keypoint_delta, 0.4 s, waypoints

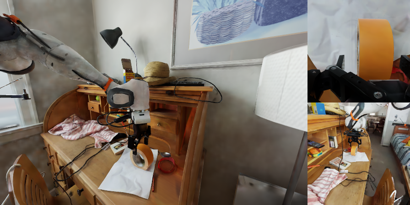R -63 328 445, 0 100 0, 52 0 86, 88. Camera 435, 0 19 98, 100 -1 0

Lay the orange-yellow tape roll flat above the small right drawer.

R501499502501500499501500499
